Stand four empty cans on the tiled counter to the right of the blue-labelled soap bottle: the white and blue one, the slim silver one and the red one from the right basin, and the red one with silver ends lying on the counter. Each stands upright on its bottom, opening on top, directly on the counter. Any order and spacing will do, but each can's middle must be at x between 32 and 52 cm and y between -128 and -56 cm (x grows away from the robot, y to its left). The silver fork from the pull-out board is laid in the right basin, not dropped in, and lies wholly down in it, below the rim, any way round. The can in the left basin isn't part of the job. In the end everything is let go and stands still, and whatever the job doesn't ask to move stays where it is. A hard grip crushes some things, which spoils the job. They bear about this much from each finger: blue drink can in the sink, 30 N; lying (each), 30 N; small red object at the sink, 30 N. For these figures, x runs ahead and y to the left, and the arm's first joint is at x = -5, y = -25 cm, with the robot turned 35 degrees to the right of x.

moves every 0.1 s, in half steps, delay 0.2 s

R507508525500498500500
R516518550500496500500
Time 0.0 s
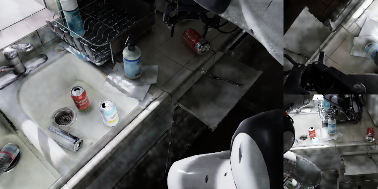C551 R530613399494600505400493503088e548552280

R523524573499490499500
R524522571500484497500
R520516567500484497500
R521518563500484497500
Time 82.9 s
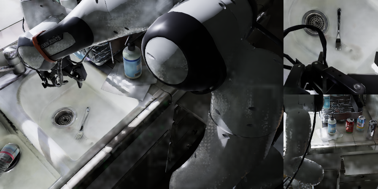C551 R431664397500600499599500489088e523557331

done
